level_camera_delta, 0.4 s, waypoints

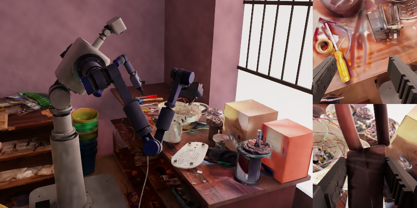R 194 508 1503, 39 63 67, 89 -8 -44, 33. L -101 655 2044, 45 89 2, 3 1 -100, 48. Camera 849, 0 34 94, 100 0 0

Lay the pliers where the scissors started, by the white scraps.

R538580387493535499467 L477581570500470500498
